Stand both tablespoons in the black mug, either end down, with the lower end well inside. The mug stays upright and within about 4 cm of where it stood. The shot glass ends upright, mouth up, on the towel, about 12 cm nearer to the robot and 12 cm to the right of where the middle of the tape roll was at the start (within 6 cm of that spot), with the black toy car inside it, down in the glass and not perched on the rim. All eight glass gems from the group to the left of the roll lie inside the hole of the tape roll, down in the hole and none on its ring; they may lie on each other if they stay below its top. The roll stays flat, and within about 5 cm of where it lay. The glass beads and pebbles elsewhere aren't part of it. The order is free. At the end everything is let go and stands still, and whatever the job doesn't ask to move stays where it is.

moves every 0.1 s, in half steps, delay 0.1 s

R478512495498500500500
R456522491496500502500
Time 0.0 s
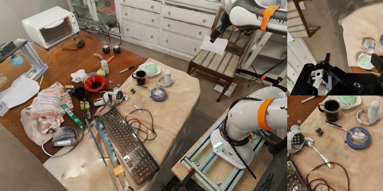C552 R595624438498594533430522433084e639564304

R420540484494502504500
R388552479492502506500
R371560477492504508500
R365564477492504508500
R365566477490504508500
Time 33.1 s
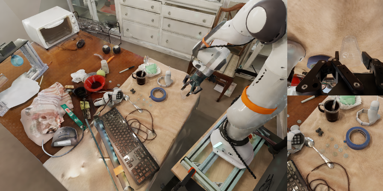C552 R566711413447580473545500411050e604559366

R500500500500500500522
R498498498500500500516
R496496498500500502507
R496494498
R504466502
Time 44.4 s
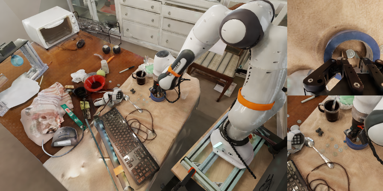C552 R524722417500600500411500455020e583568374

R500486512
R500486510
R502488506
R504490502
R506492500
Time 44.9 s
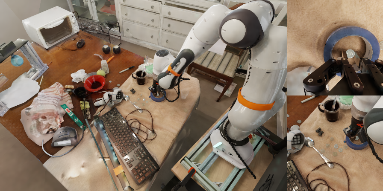C552 R523721419499600501411500455020e583568374

R508492498
R508494498
R506494496
R506496496
R504500496
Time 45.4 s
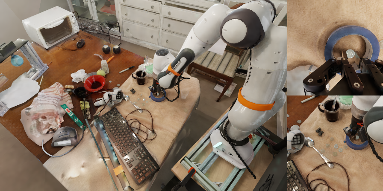C552 R524720419500600501411500455020e584568373

R504500496
R502502496
R502502496
hold
hold
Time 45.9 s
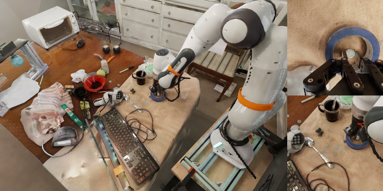C552 R524721419500600500411501455020e584568373

hold
hold
hold
R498500500500498500514
R498500500500498500513
R498500500500500500513
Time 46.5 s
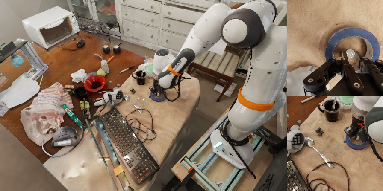C552 R524721419500600501411501455026e584568373

R498500500500500500506
R500484496
R500470494
R504446488500504500500
R508428484498508500500
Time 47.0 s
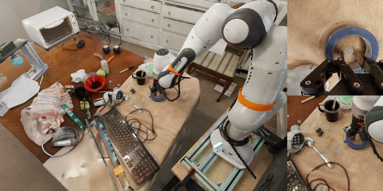C552 R524718419500600502411501454032e585566371

R480428484498512500500
R452434485498514500500
R448456487496514500500
R426478486496514500500
R412496490494514502500
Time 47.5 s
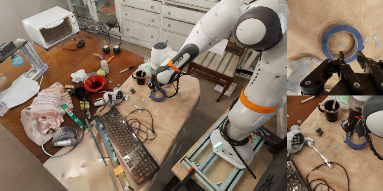C552 R520707417500600503409502459032e587563365

R398506492494514502500
R388522495494514500500
R386534497494514500500
R396542499494514500500
R422558506494514498500
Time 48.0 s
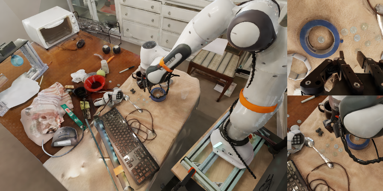C552 R504706414499600503406500465032e582565366

R448568511496516498500
R468562515496512496500
R478556515498514498500
R480550514498514498500
R482546512500516500500
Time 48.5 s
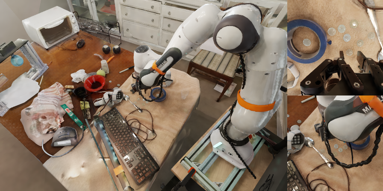C552 R498713414500600500404500471032e576571371

R482546512500516500500
R482538510500512502500
R482538510500508502500
R482536512
R484538512
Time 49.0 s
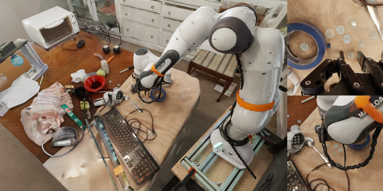C552 R498717414501600500403501478032e573573372

R484538510
R484536510
R484534510
R484530510
R484526510
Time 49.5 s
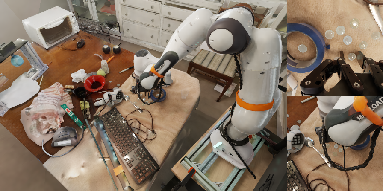C552 R498719414500600500402500478032e572574373

R484524510
R484522510
R484522512
R486520510
R490516506
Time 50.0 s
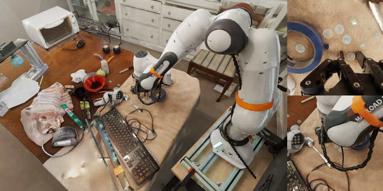C552 R496720415500600500402500479032e571575374

R494516504
R498516502
R498516500
R500516500
R500516500
R500514500500500498468
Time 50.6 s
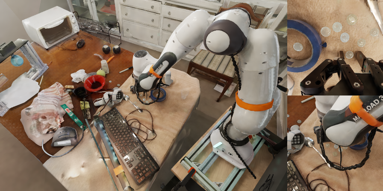C552 R496720415500600501402500479032e571575374

R500514500500500498468
R502514500500500498471
R510516500498500498480
R514516502498502498484
R514516502498502498484
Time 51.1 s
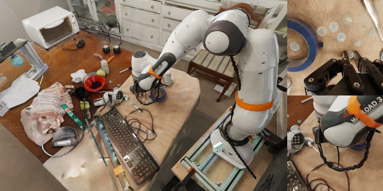C552 R494720415499600501402499479016e571575373

R514504502498502498484
R514492502
R514464502498506498490
R514436502498512498490
R542418499498516498490
R570406494496520498490
R600422486496520498490
R622442481496518498490
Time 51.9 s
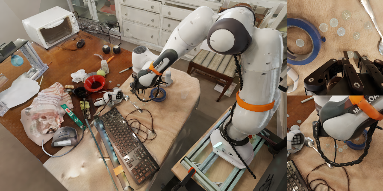C552 R497712418499600502401499487016e574572371

R631462475496516498490
R629476471496516498490
R625484473496516500490
R611486475498514502490
R589500476498516504490
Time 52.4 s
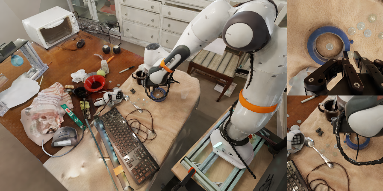C552 R516711417502600501400502497016e582565367

R567512478498516504490
R545510477498514504490
R528514481498516504490
R518516484498516502490
R514514486498514502490
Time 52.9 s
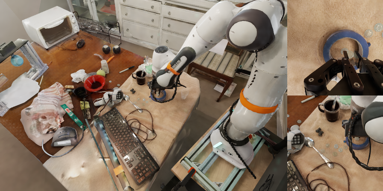C552 R523714416501600501400501505016e584564367

R510516488498514502490
R508516488498512502490
R508516488498512502490
R508512488498510502490
R506512488500508502490
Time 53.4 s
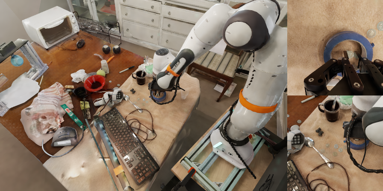C552 R524718416501600501401501511016e583566368

R506512488
R506512488
R508508488
R508502490
R508496492
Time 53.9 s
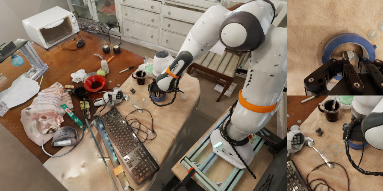C552 R523721416500600501401500513016e581567369

R510496492
R510496492
R510496492
R510496492
R508496492
R508494492
R508494494
R506492496
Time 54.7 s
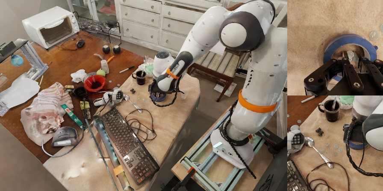C552 R524721415500600501401500513016e581567369

R502492498
R498494500
R496494500
R496496502
hold
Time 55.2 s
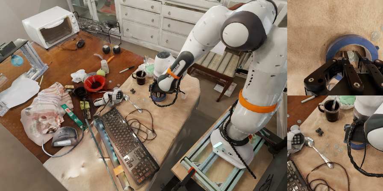C552 R525720415500600501401500514016e582566369

hold
hold
hold
R498500498498498498518
R498500498498498498518
R498500498498498498518
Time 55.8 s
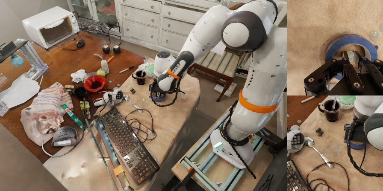C552 R525720415500600501401500514023e582566369

R500500500498498498511
R500486504
R500472510
R500448514500512500500
R500430518500526500500
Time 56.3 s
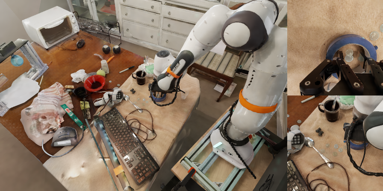C552 R525718415501600500401501515034e583565367

R480430496500536500500
R461436475500542500500
R459458467500536500500
R447488455500534500500
R443512453500536498500
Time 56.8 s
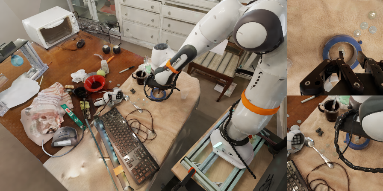C552 R519707411500600500406500533034e586562361

R445524457500534498500
R455542471500538498500
R468556489500540498500
R482554506502534498500
R488554516502536500500
